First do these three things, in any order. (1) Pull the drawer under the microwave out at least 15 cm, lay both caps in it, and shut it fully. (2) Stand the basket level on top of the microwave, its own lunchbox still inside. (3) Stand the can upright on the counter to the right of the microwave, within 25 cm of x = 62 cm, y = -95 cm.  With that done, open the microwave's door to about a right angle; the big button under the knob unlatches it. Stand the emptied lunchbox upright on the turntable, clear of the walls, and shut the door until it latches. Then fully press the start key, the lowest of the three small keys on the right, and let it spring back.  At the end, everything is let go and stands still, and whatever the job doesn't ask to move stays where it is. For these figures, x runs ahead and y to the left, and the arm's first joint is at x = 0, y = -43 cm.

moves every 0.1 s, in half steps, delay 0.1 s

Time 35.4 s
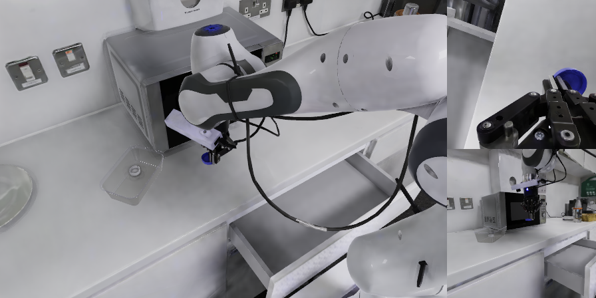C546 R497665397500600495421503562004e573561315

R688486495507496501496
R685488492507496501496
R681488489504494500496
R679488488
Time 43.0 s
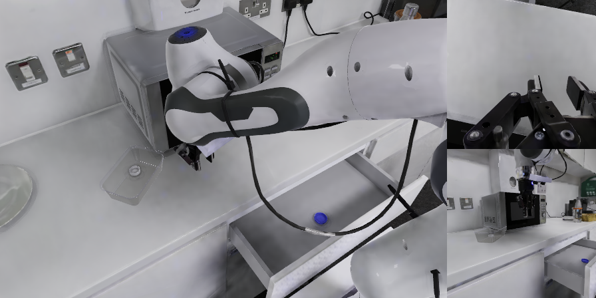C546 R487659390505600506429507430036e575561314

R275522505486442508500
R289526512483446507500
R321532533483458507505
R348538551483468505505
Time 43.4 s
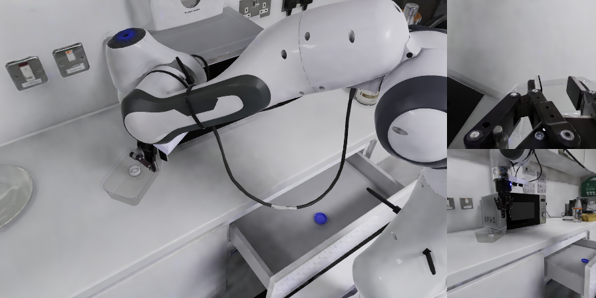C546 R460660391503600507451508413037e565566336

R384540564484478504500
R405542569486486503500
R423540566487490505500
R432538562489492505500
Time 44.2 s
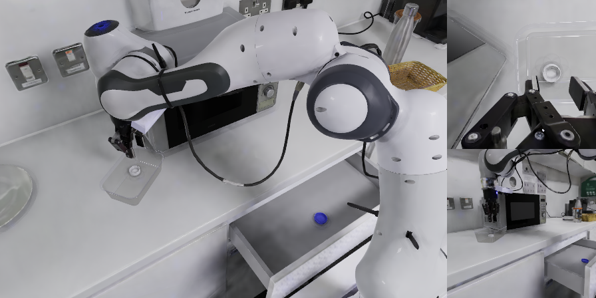C546 R444666408502600503459504409042e552581357

R471516492494494502500
R471516492494494502500
R475516493494494502500
R481514497494496502500
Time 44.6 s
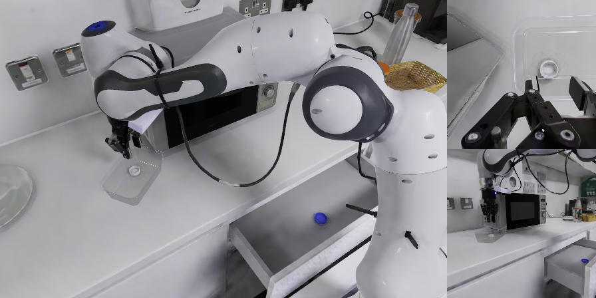C546 R442667407501600502461503408042e550582358

R491508499
hold
R501496497
R502494495
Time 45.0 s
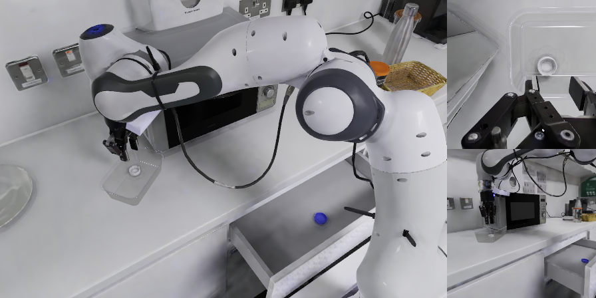C546 R440669407501600501462501407042e549584359

R502494495
R502496495
R505496496
R505498496
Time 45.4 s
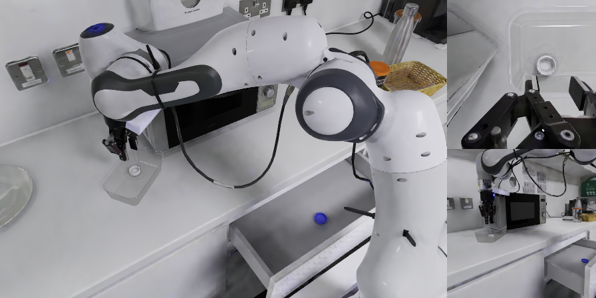C546 R439669407500600500462500408042e549584359

R506498498
R506498498
R506498498
R505518496
R505542496
R505564496
R500580500
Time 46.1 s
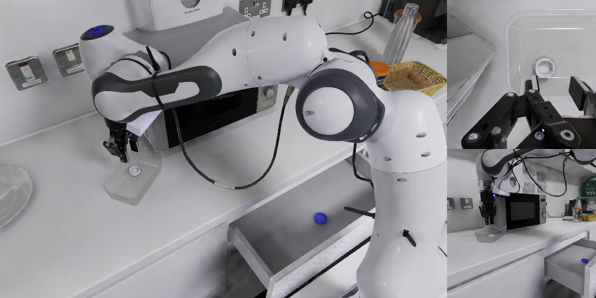C546 R440670406501600499462500407042e549584359

R495580504
R491574506
R490562508
R489552509
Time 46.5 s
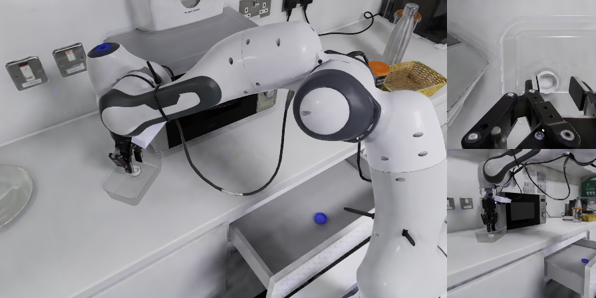C546 R442680405502600498462499407042e548585360

R487546510505502502500
R487544510505502502500
R487536510505502502500
R487528510505502502500
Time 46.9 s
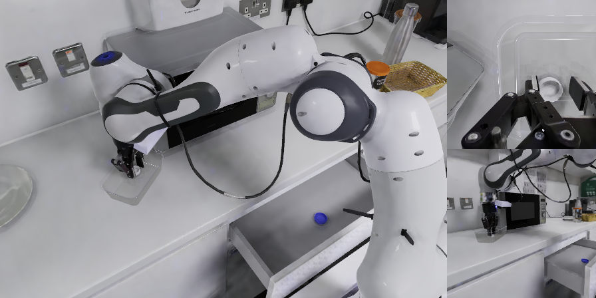C546 R442685405502600498463499407042e548587361

R487520510506502504500
R487516510506502504500
R489516509505502502460
R489516509505502502460
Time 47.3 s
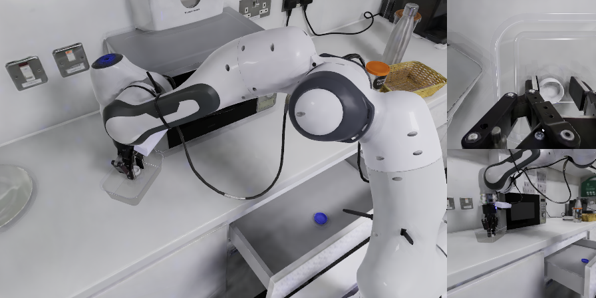C546 R441686405501600498463499407040e547587362

R490514506505504502462
R493512503503502501471
R496512502500502500471
R497512499500500500471
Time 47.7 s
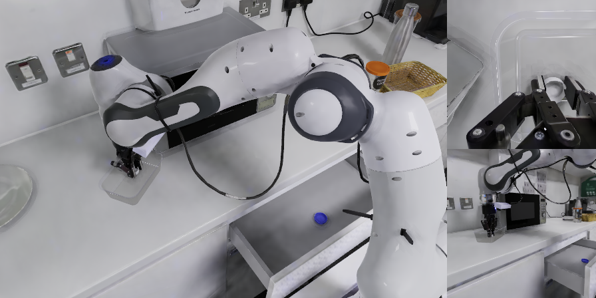C546 R440686406500600500462501407029e547587362

R497512499
R497512499
R499512498
R499512498
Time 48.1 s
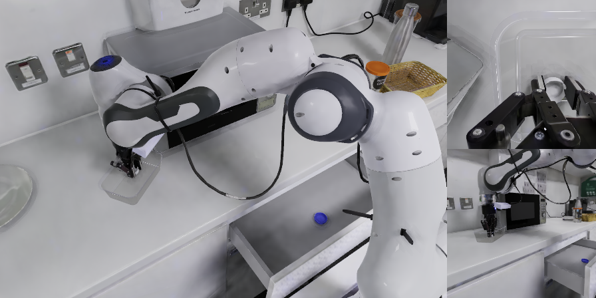C546 R440686407500600501462501408029e547587362

R499486498
R499458498
R499422498
R499388498
R504374494
R506372489
R509404485
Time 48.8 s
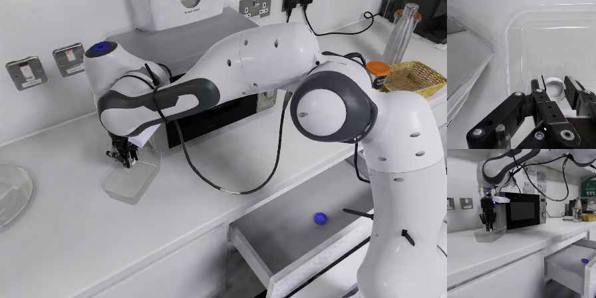C546 R439676408500600503461502408029e548586360

R509438485495498498490
R511462485493496499490
R509474485493496499490
R509476485493496499490
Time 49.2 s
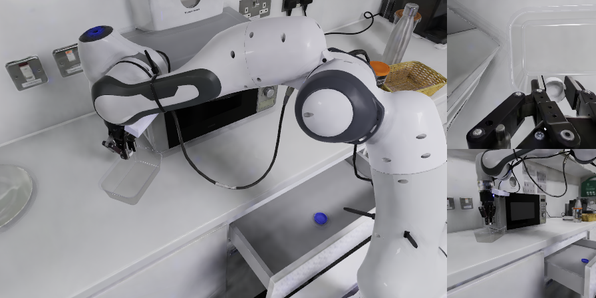C546 R439669408500600504460503408029e548584358

R509476485493496499490
R508476488495496498490
R508478493
R505486496
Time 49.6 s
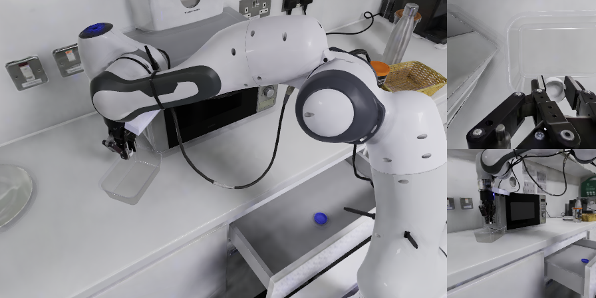C546 R440667407500600501461501408029e549584358

R504494498
hold
R501504502
R501504502
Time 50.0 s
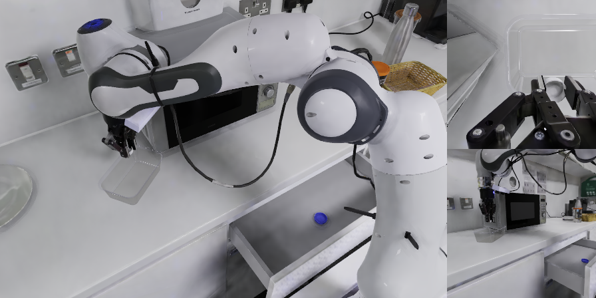C546 R440666406501600501462501408029e549583358

R501504502
R501504502
R500504500
R500504500
R499504498
R499504498
R499504498
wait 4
R514498475
R533496448
R562492408
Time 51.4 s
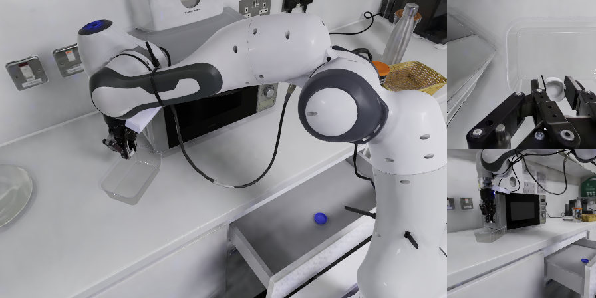C546 R440666405501600499462500407029e550582357

R592484381
R635478387506510500490
R671478405510516498490
R700484456512524497490
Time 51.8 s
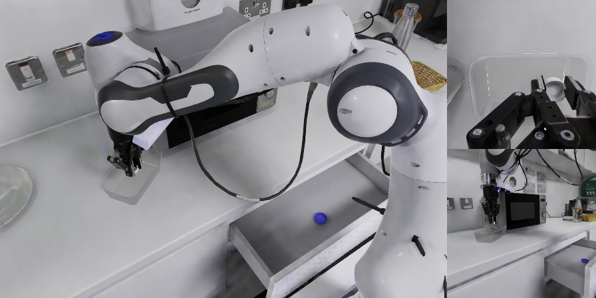C546 R446666390499600495463495407029e556574350

R714490495514530497490
R715492525514534498490
R710490538513534501490
R702486541512534502490
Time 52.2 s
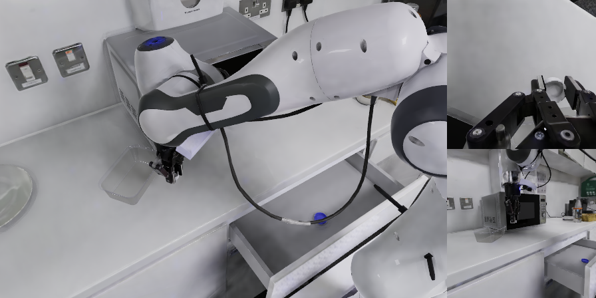C546 R476666385502600495450497414029e570563326

R697484539512534502490
R689482536512532504490
R683482532510532504490
R681482530510532504490
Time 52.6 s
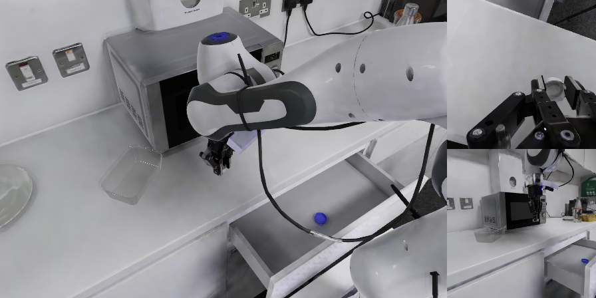C546 R505666392503600496435499424029e578561309

R678482529509532505490
R677484528508532503490
R675484526506530504490
R673484527506530504490
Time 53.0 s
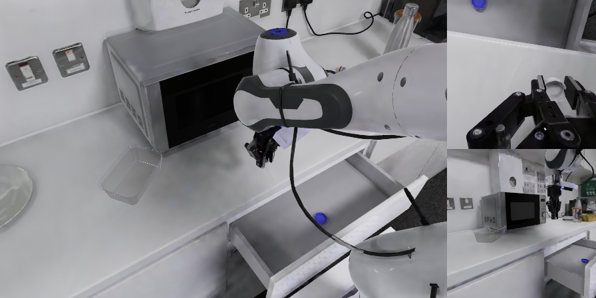C546 R532666397502600498423500436029e582562297

R675482528505530502490
R676482530504530500490
R676482530504530500490
R676484530504528498490e511504489
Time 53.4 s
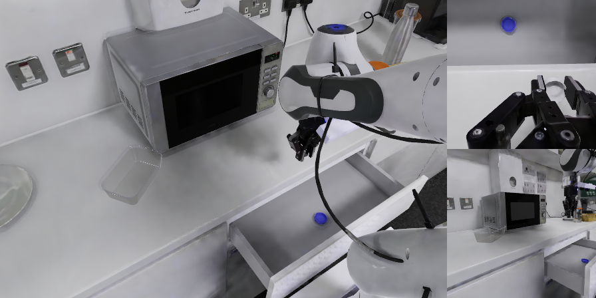C546 R559666403500600499413499450029e584564292

R676484530504528498490e510498503
R674490531504528498490
R673494533502530499490
R659530537502528499490
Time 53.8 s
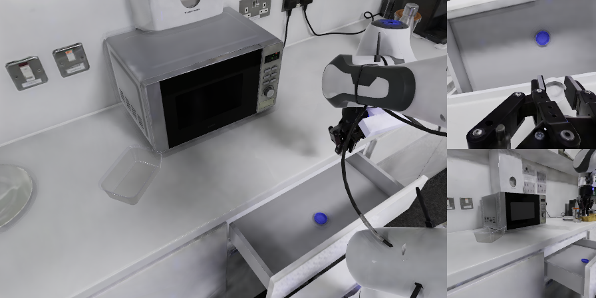C546 R583665406500600499407500463029e584564291

R646564542502524499490
R606612539502516499490
R570648530499510498490
R537672522
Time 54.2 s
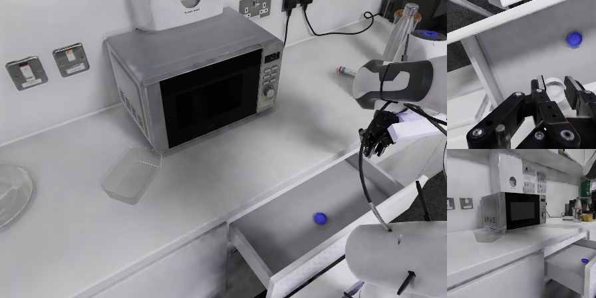C546 R606675410500600501403500478029e585561302

R519680516
R512680514
R510680515
R509674516
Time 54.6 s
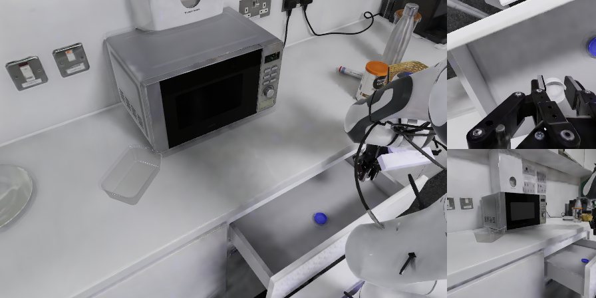C546 R608701410500600500402500479029e589560323

R508670519
R506642519
R503614523
R503582529
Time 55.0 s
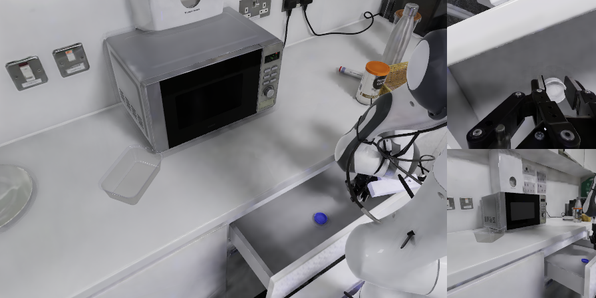C546 R609724408500600499402500479029e594566346

R504562531
R504536531
R505520528
R506508526504498500518
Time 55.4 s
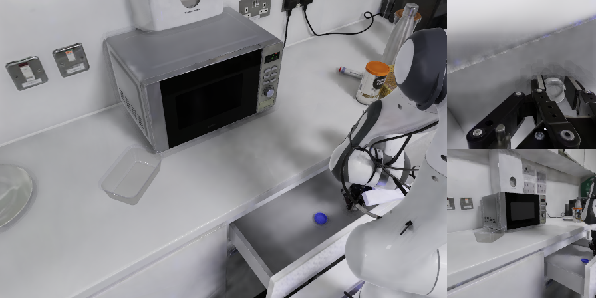C546 R608734409500600498402500479029e596571357

R505500524504498500518
R507498523504498500518
R508498520504500498511
R507500517
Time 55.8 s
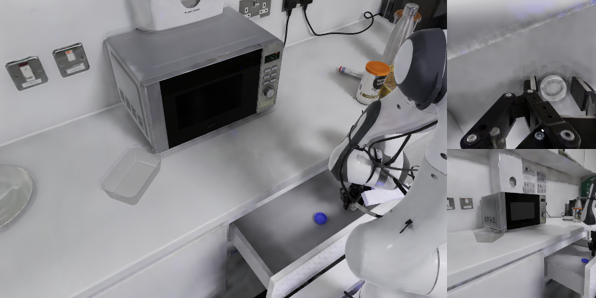C546 R608734410500600499402500479045e596572358

R505502511
R502502506
hold
hold
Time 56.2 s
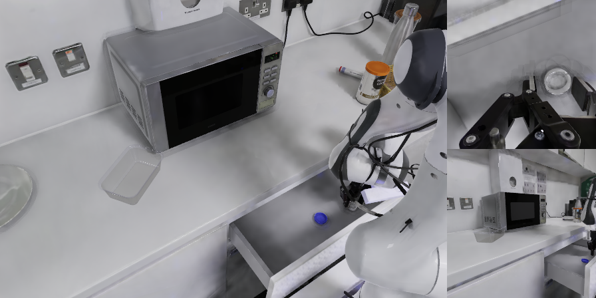C546 R609734412500600500402500479047e596572359

hold
hold
hold
hold
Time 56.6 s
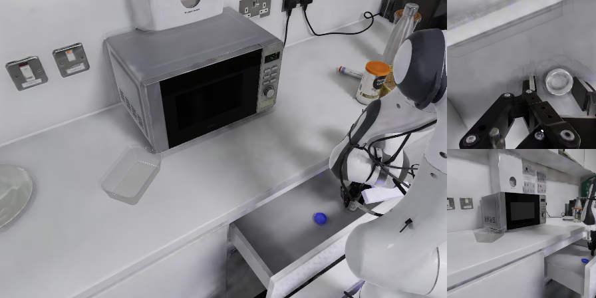C546 R609734412501600500402501479047e596572359

hold
hold
hold
hold
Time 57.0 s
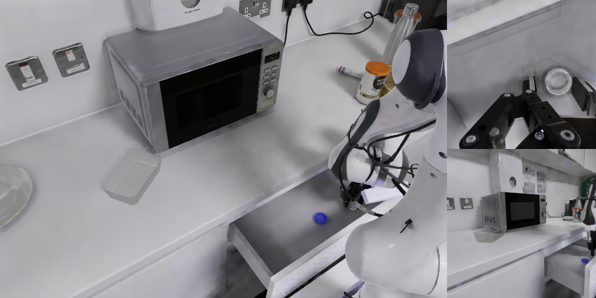C546 R609734412501600500402501478047e596572359

hold
R499466498
R499432498
R499378498
R498332494
R503302486
R510288477501504502500
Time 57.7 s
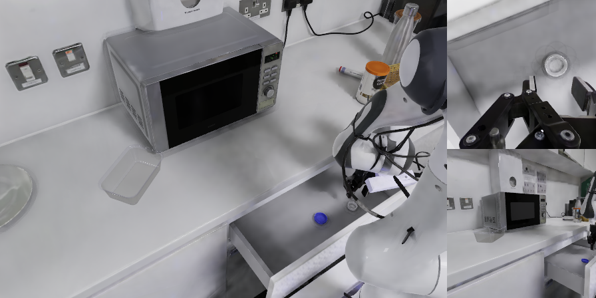C546 R610721415500600500402500478047e594566347

R559330454503518503485
R606378438506532504485
R650434424506542504474
R671472416505546507483
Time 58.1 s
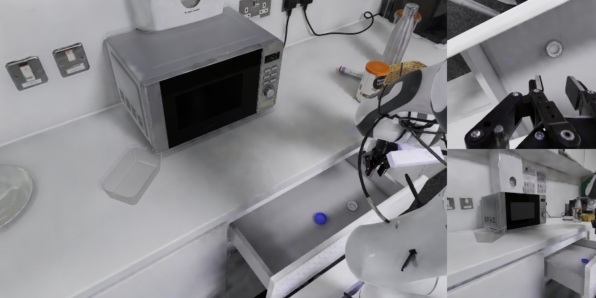C546 R615698414498600503401498485034e591560324

R672494419505546507472
R668502425506546509480
R625536452505534507486
R590570477504524505495
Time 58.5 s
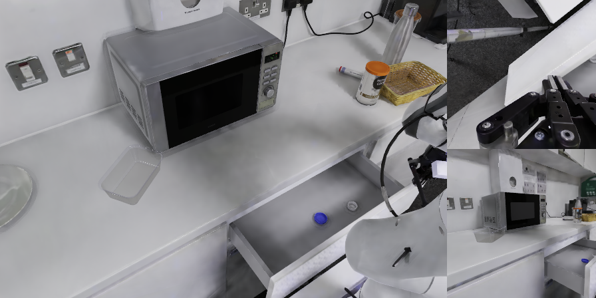C546 R644695401495599509401494514004e595560319

R544592502504512505500
R518600517502504504500
R502572527503498503500
R496544534503496503500
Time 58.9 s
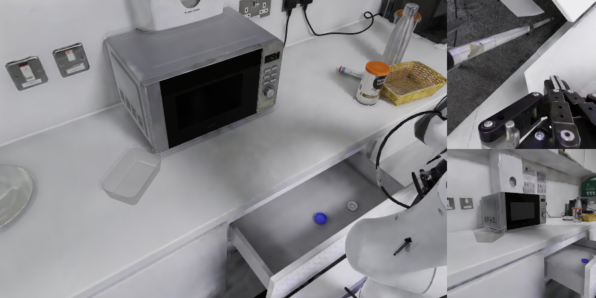C546 R650705400492599514403489522000e599561328

R489518543509496505500
R482504551514496507500
R474500558517496510500
R500500500500500500500
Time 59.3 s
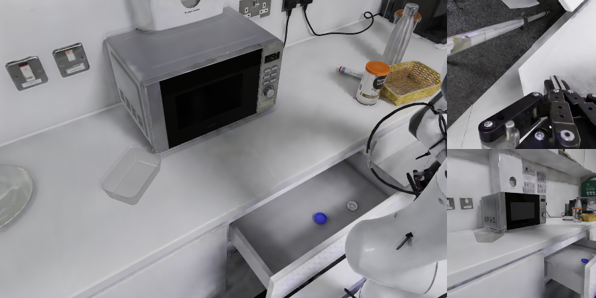C546 R649709404489598517403486522000e600563335

R500500500500500500500
R502500495
R503500497
hold
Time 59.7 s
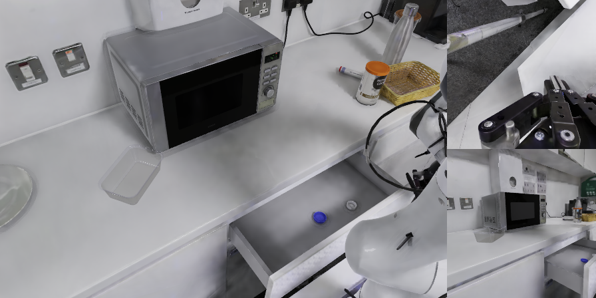C546 R648709405488598519404484522000e600563335

R497498510500498500500
R494498522503496501500
R483498539508496503500
R473498556514496507500
R457498580520496513500
R445498600526496515500
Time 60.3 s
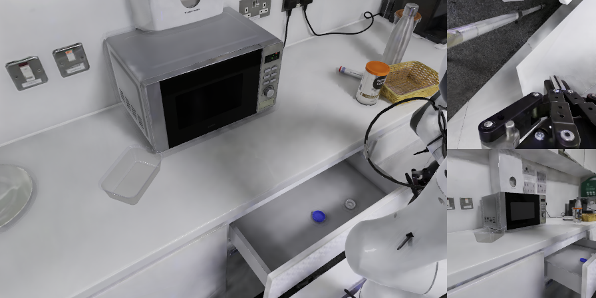C546 R647709407487597522404482522000e600563336

R436498614529494518500
R431496623532494520500
R430496625532494521500
R430494625533494523500
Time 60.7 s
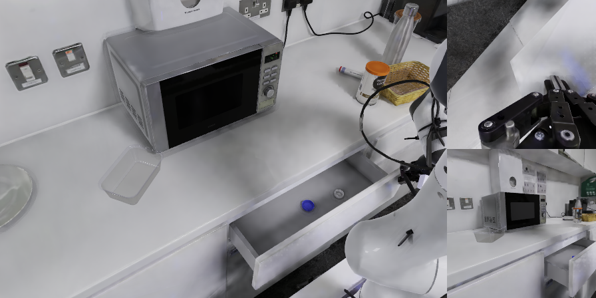C546 R639710419480591535406472519000e600565341

R431494623533492523500
R432494620534492521500
R441494606528494517500
R451494593520494511500
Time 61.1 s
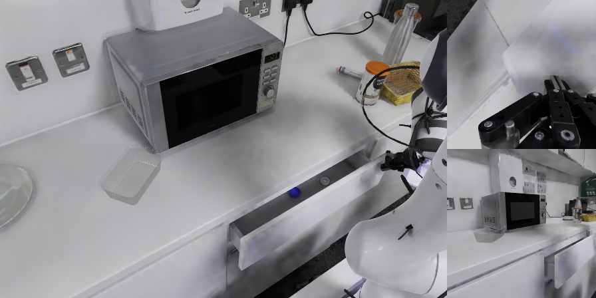C546 R631710431472584546409462514000e600567347

R461492579514496507500
R466492570510496504500
R466494566509496505500
R467494563508496503500
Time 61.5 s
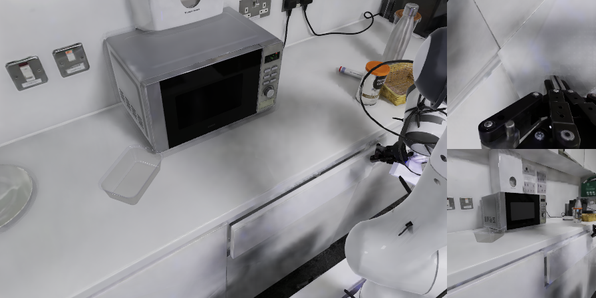C546 R625710441468580551410457511000e600569352

R474494554506498504500
R480494542505498502500
R486494534
R489494526
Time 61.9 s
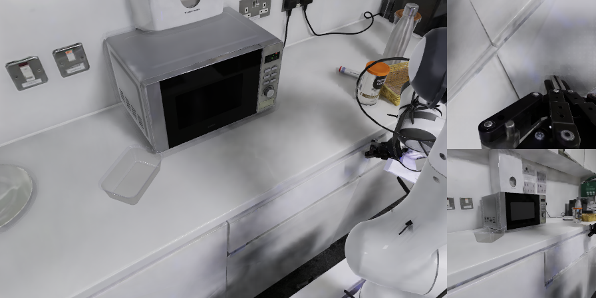C546 R623710445467579552410457509000e600570354

R492494523
R492494523
R492494523
R495494519
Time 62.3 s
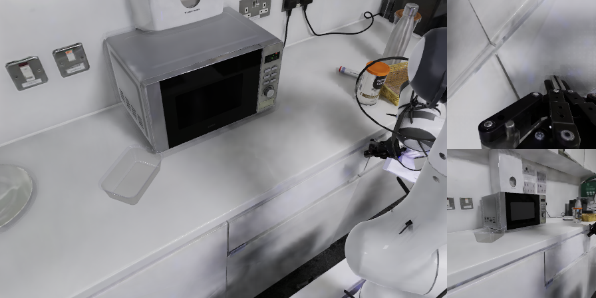C546 R622710446467579552410456509000e600570354

R496494517
R496494517
R496494517
R496494517
R496494517
R496494517
R496494517
R496494517
R496494517
R496494517
R504486488
R511478459
R516456427502502504500
R519434393499504503500
R500388388493512505500
